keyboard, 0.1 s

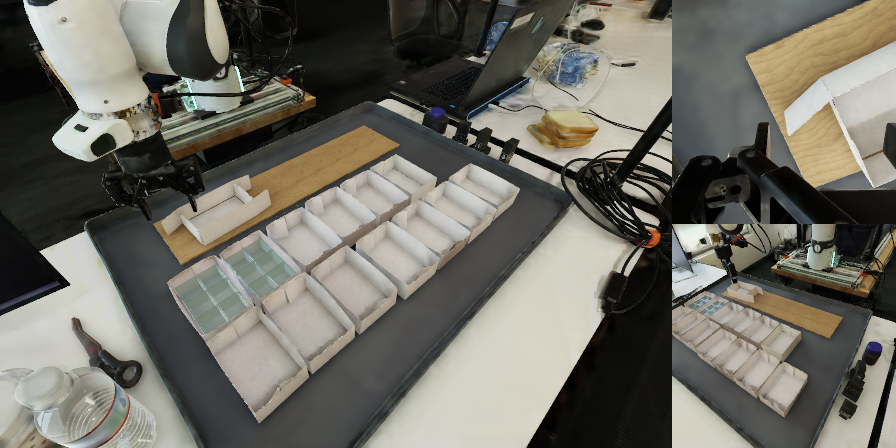R -299 417 435, 0 100 2, 95 0 31, 76. Camera 469, 0 72 70, 100 -1 0

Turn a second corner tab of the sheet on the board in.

> f9
